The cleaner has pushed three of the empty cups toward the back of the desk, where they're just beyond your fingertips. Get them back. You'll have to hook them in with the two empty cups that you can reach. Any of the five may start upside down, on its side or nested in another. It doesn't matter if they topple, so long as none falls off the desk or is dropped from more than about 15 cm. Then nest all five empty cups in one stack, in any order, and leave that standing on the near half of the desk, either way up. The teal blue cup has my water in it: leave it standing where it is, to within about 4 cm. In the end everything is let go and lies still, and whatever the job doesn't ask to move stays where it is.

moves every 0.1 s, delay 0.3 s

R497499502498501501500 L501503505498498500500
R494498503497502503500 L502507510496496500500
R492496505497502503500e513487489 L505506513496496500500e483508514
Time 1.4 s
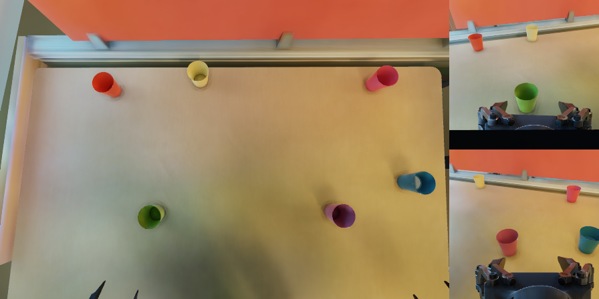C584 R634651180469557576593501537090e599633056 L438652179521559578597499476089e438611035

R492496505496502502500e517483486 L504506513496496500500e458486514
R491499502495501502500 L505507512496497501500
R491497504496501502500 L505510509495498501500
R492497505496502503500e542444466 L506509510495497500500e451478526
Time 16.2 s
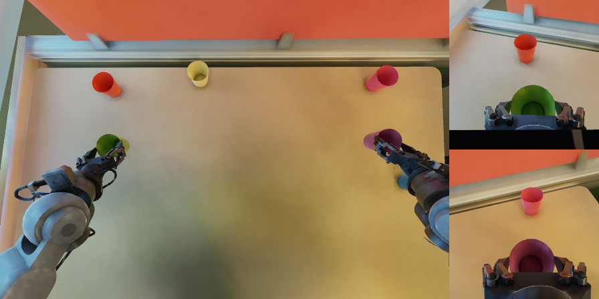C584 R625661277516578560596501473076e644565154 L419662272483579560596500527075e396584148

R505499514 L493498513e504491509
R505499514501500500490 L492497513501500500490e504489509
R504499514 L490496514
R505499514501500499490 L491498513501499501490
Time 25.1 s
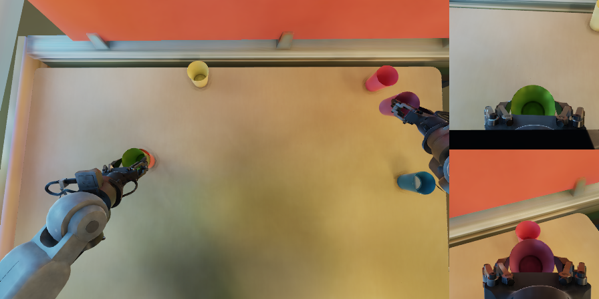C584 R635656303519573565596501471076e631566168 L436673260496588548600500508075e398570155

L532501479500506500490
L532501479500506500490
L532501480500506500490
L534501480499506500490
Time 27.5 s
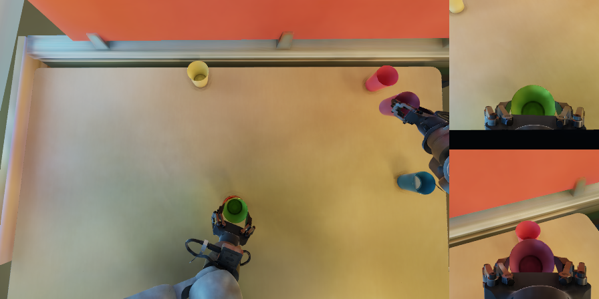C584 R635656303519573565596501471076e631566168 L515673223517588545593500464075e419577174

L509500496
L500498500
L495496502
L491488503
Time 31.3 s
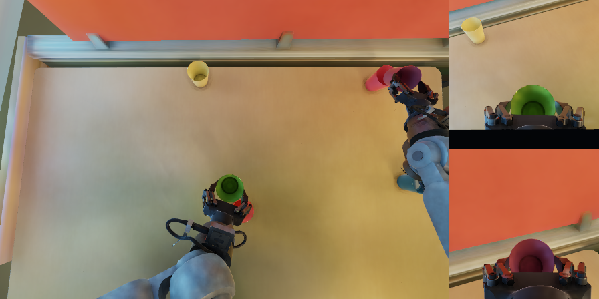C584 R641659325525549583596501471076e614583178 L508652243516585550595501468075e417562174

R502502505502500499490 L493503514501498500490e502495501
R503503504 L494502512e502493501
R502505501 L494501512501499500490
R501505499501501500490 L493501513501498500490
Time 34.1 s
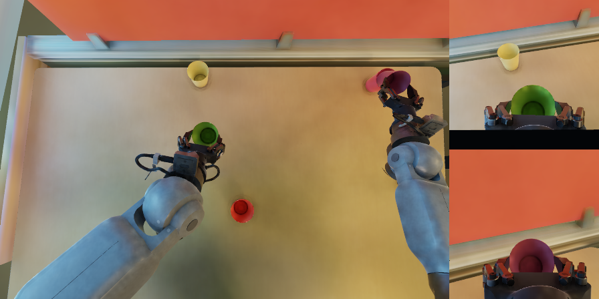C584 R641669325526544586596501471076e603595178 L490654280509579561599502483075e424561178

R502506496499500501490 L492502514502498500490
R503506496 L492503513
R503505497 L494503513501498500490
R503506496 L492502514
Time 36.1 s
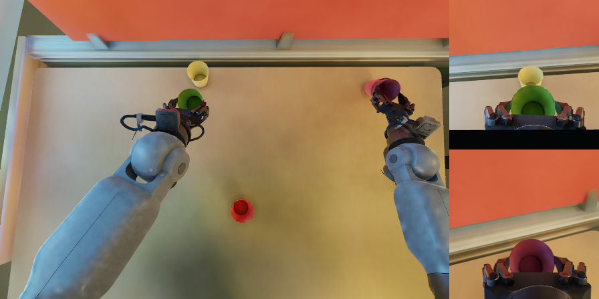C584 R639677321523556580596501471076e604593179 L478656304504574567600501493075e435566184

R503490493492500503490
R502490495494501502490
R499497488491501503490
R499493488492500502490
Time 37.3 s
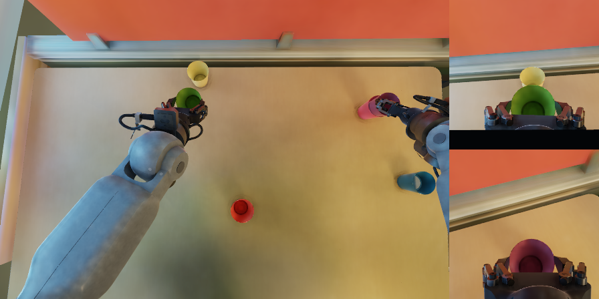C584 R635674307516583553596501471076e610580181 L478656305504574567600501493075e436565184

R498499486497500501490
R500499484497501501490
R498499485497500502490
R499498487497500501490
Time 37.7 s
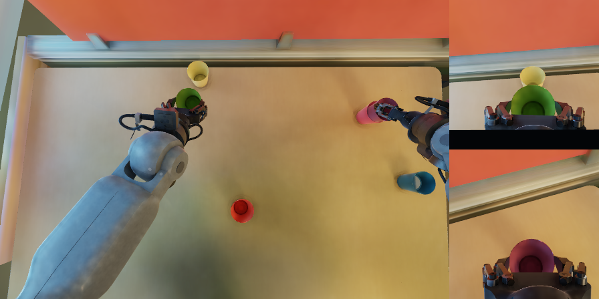C584 R634673303515586549596500471076e614577179 L478656304503574567600501493075e436565184

R500498487
R496498487
R496499486500499501490e515484491
R496499486e513483492
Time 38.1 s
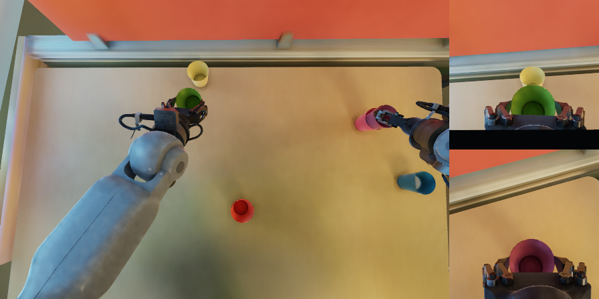C584 R632673297514588546596500471076e620573176 L478656304504574567600501493075e436564184

R499498485 Le503495501
R497499485500499499490 Le503495501
R498499487
R497499488
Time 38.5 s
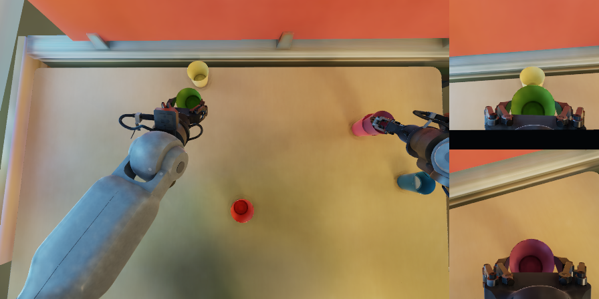C584 R629673292513588546596501472076e625569173 L478656304504574567600501493075e436564184

R496499488500499500490
R493500487e507488495
R495499487e506487495
R495498488499499499490
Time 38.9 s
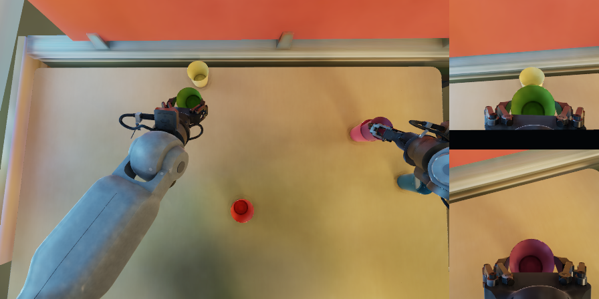C584 R626673287512588547596501474076e629566170 L478656305504574567600501493075e437563184

R493498488
R495499489500499500490
R494500489
R494500489
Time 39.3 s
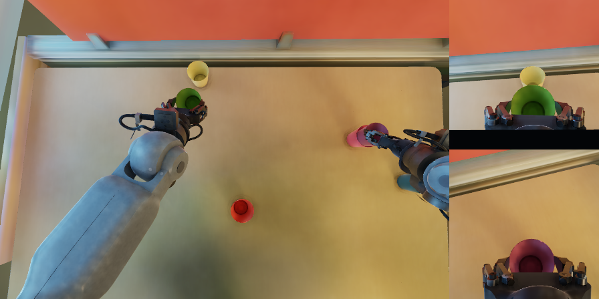C584 R623673283512588546597500475076e631563168 L478656304503574567600501493075e437563184

R492500488500499500490
R492500488e504491495
R494499488e504491496
R493498489500499500490
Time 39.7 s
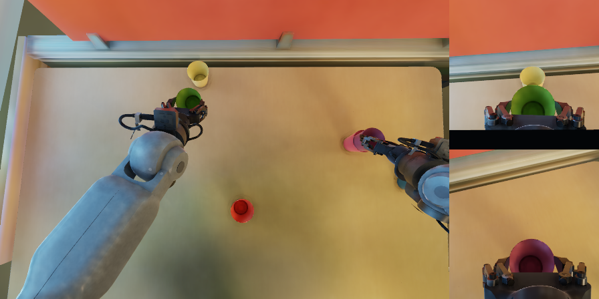C584 R619673278511588547597501476076e634562166 L478656304504574567600501493075e437563184

R493499491
R494500490500499500490
R492500489
R491500489500499500490
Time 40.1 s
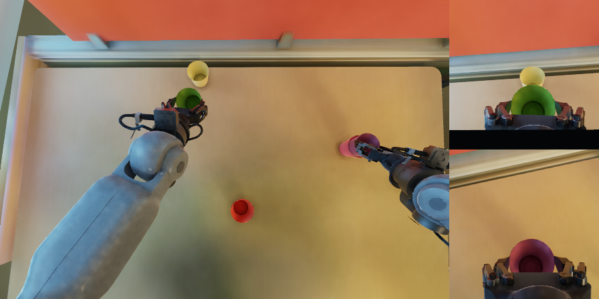C584 R615673274510588547597501478076e635559164 L478656304504574567600501493075e437563184

R491500489
R492499490500499499490
R492499490
R493499491
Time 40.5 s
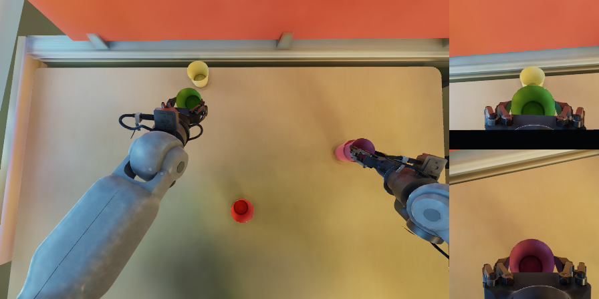C584 R611673270509588547598501479076e637559163 L478656304504574567600501493075e437563184

R492500490500499500490
R491500490
R491500490499499500490 Le503496501
R491499490 Le503496501
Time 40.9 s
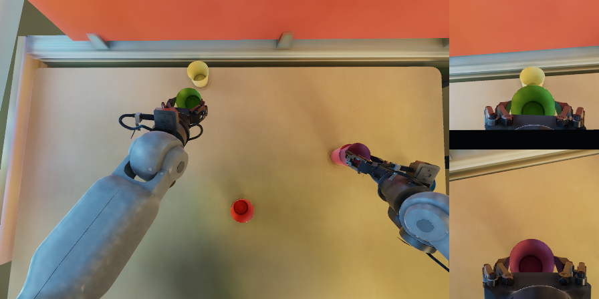C584 R607673267509587548598501481076e637558162 L478656304504574567600501493075e437563184

R491499490500499500490
R490500490
R492500491
R492500491500499500490
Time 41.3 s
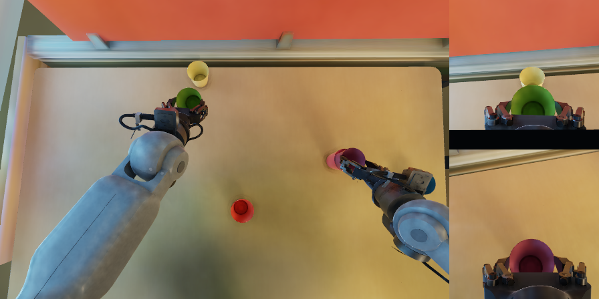C584 R602673263508588547598501482076e638558161 L478656305504574567600501493075e437562184

R491499491
R491500490
R490500490500499500490
R490500490
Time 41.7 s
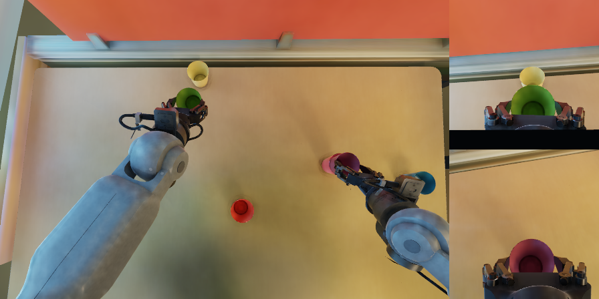C584 R598673259507588548599501483076e639558161 L478656304503574567600501493075e437562184

R495499494
R495499494500499500490
R493499493
R491500492
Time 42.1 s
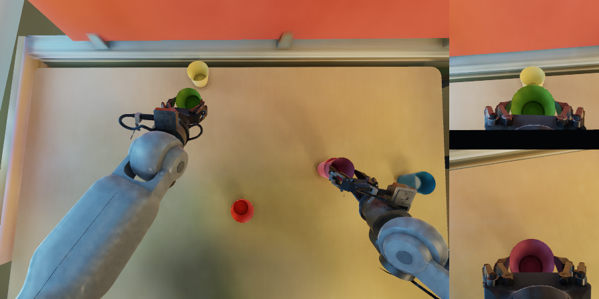C584 R594673255507588548599501485076e639558160 L478656304503574567600501493075e437562184

R493500493
R494500495500499500490
R500500500
R506500504
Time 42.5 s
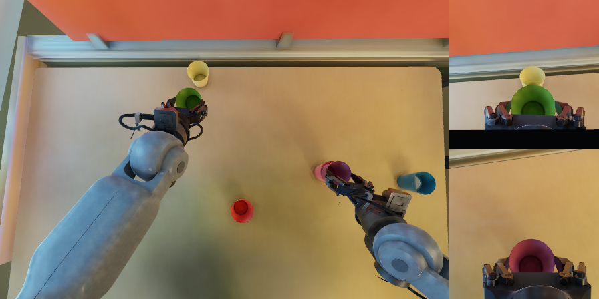C584 R591673253507588548599501485076e639557160 L478656304504574567600501493075e437562184

R508500505
R509501505
R509502505
R509503504
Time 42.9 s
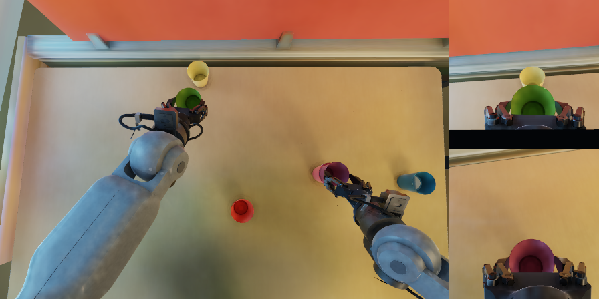C584 R591673253506588548599501487076e639557160 L478656304504574567600501493075e437562184

R506505502
R504507500
R503507500
R502507500
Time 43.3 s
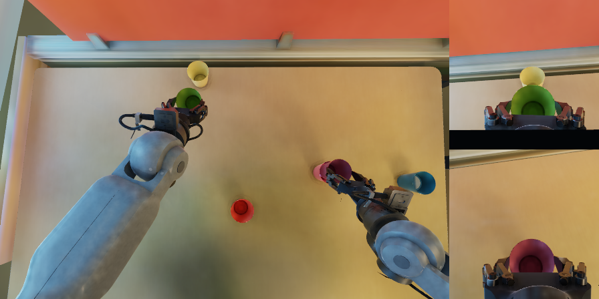C584 R593673255506587548599501486076e639558160 L478656304504574567600501493075e437562184

R502506500
R502506500
R502506500
R502506500
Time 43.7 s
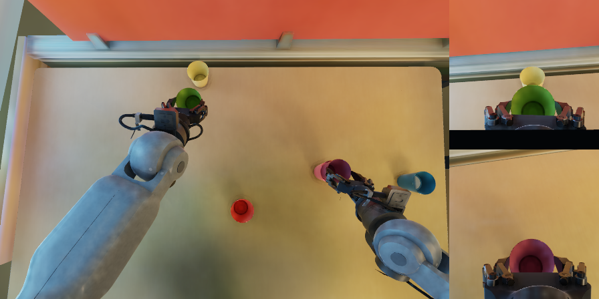C584 R593675255506588548599501486076e639559161 L478656304504574567600501493075e437562184

R502506500
R502506500
R502506500
R501506500
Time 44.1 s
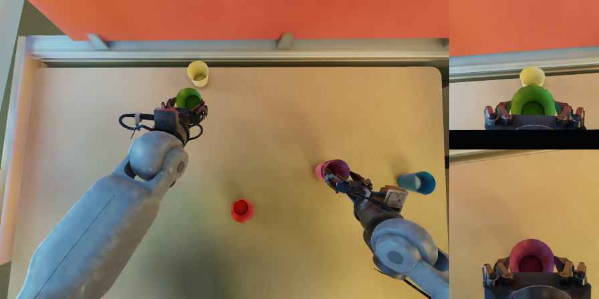C584 R593677255506588548599501486076e638559161 L478656304504574567600501493075e437562184

R501505500500500500514
R501503500500500500514
R502502500500500500512
R502502500500500500505
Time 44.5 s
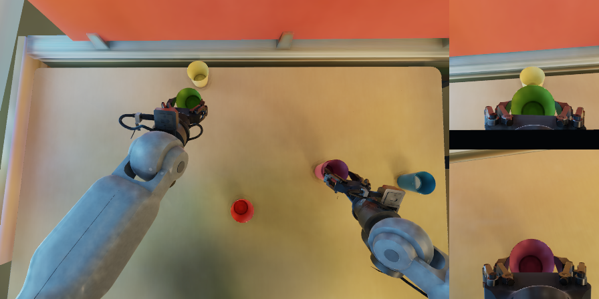C584 R593679255506588548599501486076e638560162 L478656304504574567600501493075e437562184

R503502500
R503501500
R502501500
hold
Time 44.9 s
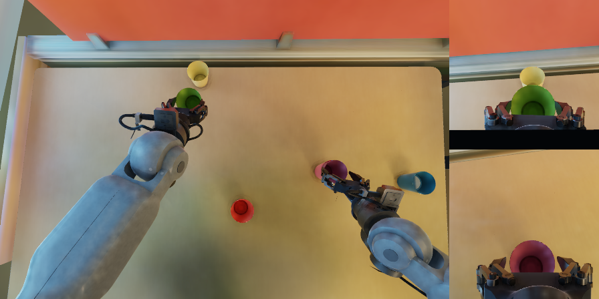C584 R593679255505587548599501487088e638560162 L478656304504574567600501493075e437562184

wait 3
R500501500501500499500 L501501506502499499490
R500502500503500499500 L501502512505499499490
R499503499504500499500 L500505514505500500490
R499504498505500499500 L500505514505500500490
R499505498506500499500 L499504515505500500490
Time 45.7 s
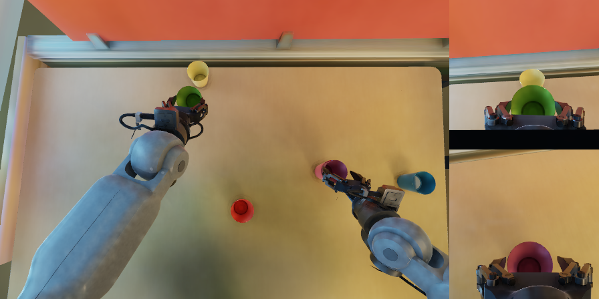C584 R594680256506586550599501486088e638561161 L479656307504572570600501494075e438563185

R499506498506499499500 L498505514505500500490
R499506498506499499500 L498504514505499500490
R498505498506500499500 L498505514505499500490e506518500
R498505497505500499500 L499504512504500500490e504517500
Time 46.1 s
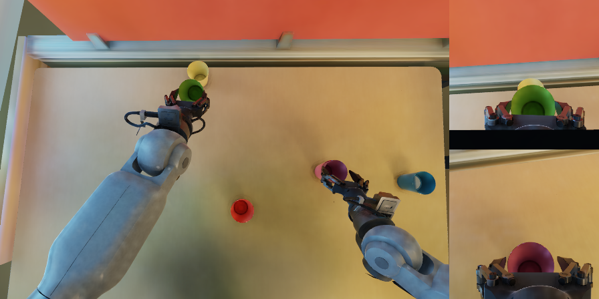C584 R594681256507581558599501487088e639563161 L479657313505566575600501493075e442568186

R498505498505500499500 L498504512504499499490
R499505498506500499500 L499502514506499499490
R498506498506499499500 L500504514506500500490
R498507497505499498500 L499505514505500500490
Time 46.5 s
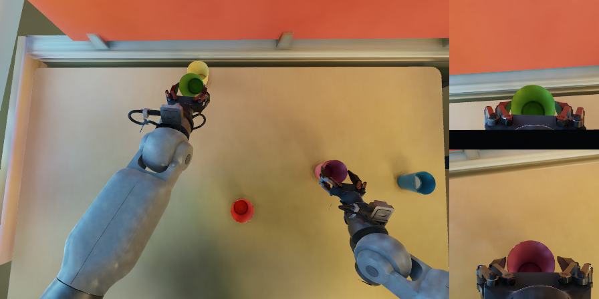C584 R594682257508576565599501487088e639565161 L479658318504561579600501494075e445574186

R498506498505500498500 L498504515505499500490
R495505498505499499500 L496503512504499500490
R495504498504499500500 L496504512504499500490
R497504499504500500500 L496503514505499500490
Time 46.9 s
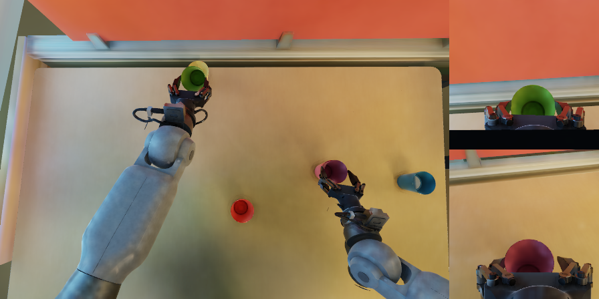C584 R594683257510570571599499487088e639568161 L481659324505554584600501493075e450579186

R497503500505500499500 L497504514505499500490
R497503499502499499460 L495509508504499500490
R498503499500499500460 L493513503503499501490
R498499501501500500460 L493513500
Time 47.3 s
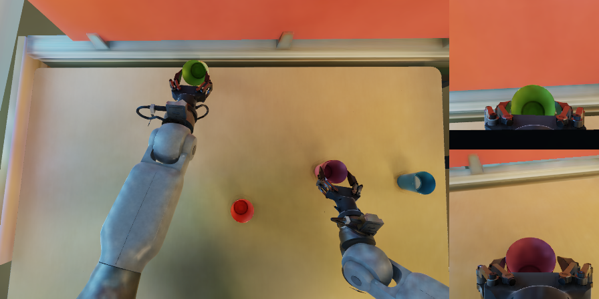C584 R594684257510564576599500487088e638570161 L482660329506548587600500493075e458585186

R499499501501500500460 L497513498
R498499501500500500460 L496513498501499500490
R498499501500500500460 L496516495
L496516494
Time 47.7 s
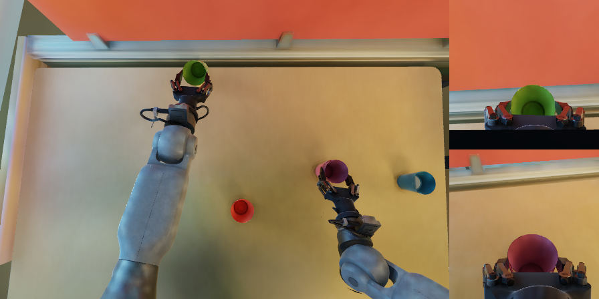C584 R594685256510564576599499487075e637571162 L481664330505546589600501494075e464592185

L496512495
R499495500 L497513494499500501490
R500491500 L498514494
R500491500 L496513494
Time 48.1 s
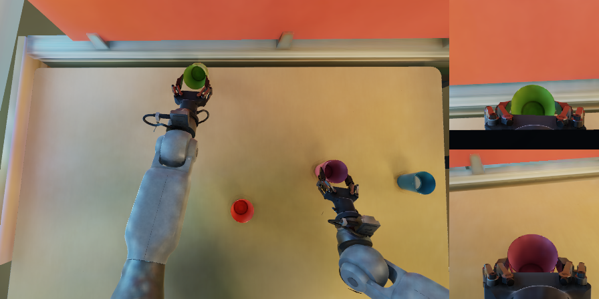C584 R593685256510564576599499488075e637570162 L480670328505545589600501494075e466595184

R502488501 L497511495499500500490e496506497
R502486500 L497509496
R502483501 L497510495498499499490
R501483500 L497509495
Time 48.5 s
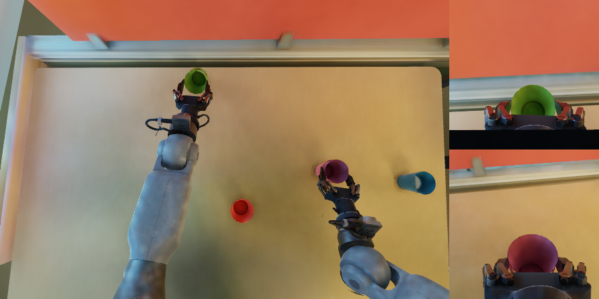C584 R593682256510564576599499488075e638569161 L480673326505546589600502493075e465597183

R501488501 L497506497
R501489501 L497502498496499501490
R502488500 L497499498492499501490
R501491500 L499493498489500500490
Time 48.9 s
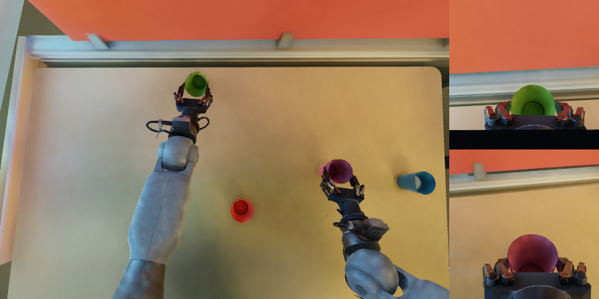C584 R593677256510564576599499488075e640566160 L480676325505547588600501493075e465597183

R501495501 L498492496488500501490
L498492492487500501490
L498493489486499501490
L498495493491499501490
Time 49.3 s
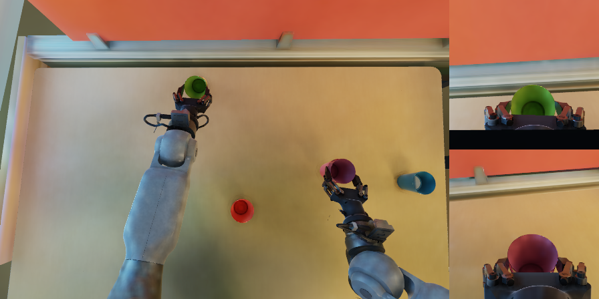C584 R593674256510564576599499488075e641565159 L480676323505561579600501493075e465593184

L499495493494500500490e492493502
L497499487492500500490e486491502
L498496486490499499490
L501497490493500500490
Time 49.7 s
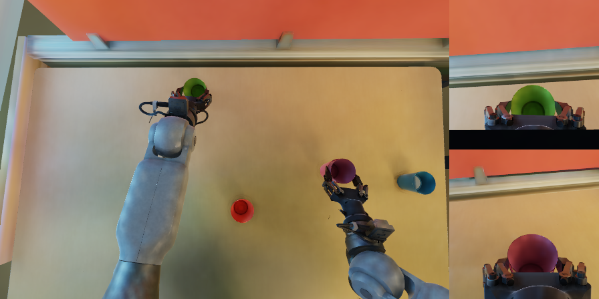C584 R593674256510564576599499488075e641565159 L480674319503572569600502493075e465588186

L501497491495500501490
L497500487494500501490
L498499486494500500490
L498499485493500500490
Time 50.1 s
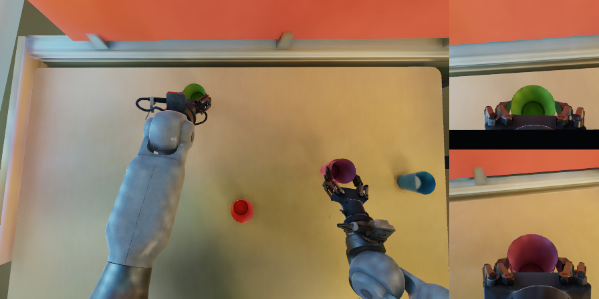C584 R593674256510564576599499487075e641565158 L479673314503579561600501494075e461585187

L500499489495500500490
L499499490497500500490
L497501486496500500490
L498500484496500500490
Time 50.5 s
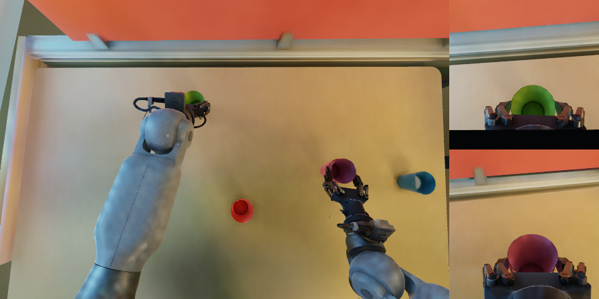C584 R593674256510564576599499487075e641565158 L479673309503584554600501493075e456582187

L501500485497500500490
L501500484496501500490
L501501485496501500490
L497499487
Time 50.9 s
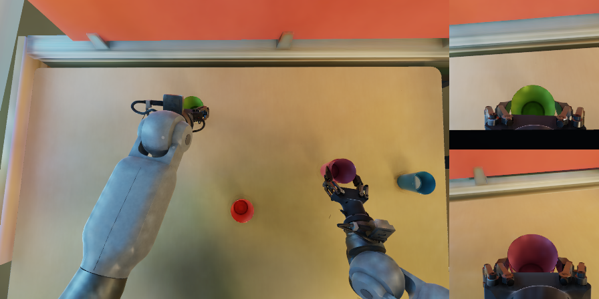C584 R593674256510564576599499487075e641565158 L478673303502587550600501494075e451579187

L495501486500499501490
L496501485
L500500484
L499499484e485487497
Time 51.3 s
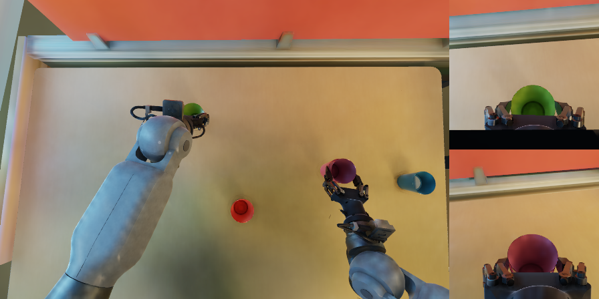C584 R593674256510564576599499487075e641565158 L477673298502588548600501494075e444576186

L498499485500499500490e487485498
L495500485
L497502489
L497501490
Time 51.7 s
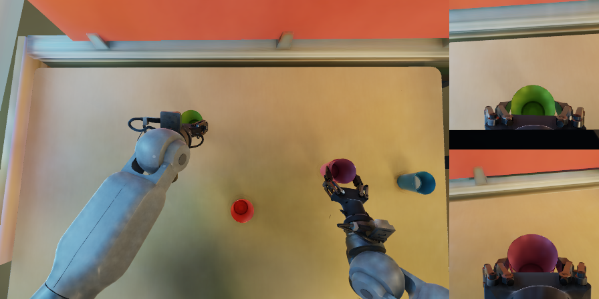C584 R593674256510564576599499487075e641565158 L477672292502588548600501495075e437574184

L495500488499499500490e491489497
L493500486e489487497
L492500486
L492501485500499500490
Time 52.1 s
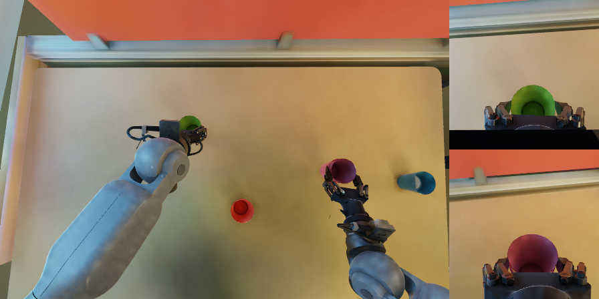C584 R593674256510564576599499487075e641565158 L476673287502588547600500496075e433571182

L494501484
L495500485
L497500490e496490498
L496500490500499500490e496489499
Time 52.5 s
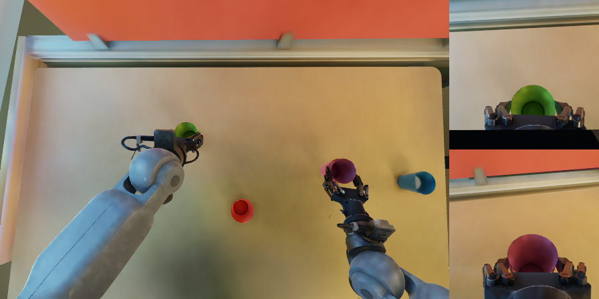C584 R593674256510564576599499487075e641565158 L473673281501588547600500497075e429567181

L494500488
L492501485
L492501485500499501490
L493500486
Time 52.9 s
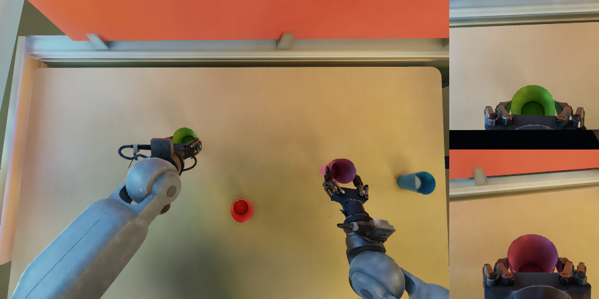C584 R593674256510564576599499487075e641565158 L472672277501588548600500498075e425564179

L494501485
L492501486499499500490
L494500491
L495500491
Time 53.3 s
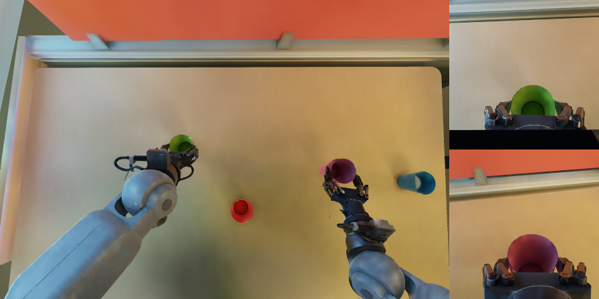C584 R593674256510564576599499487075e641565158 L469673271500588548600501499075e421563176

L493500489
L491501486500499500490
L492500486
L492500486500499501490e491494494
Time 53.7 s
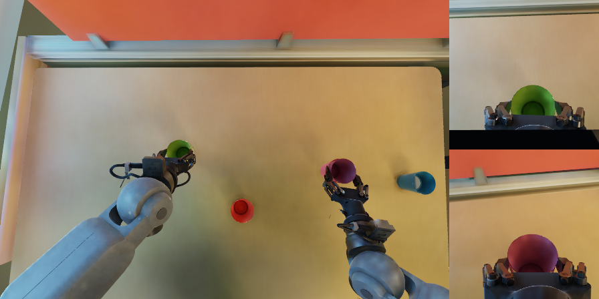C584 R593674256510564576599499487075e641565158 L467673267500588547600500500075e417562174

L492500486e492495494
L493500486
L494501491
L494500491500499500490
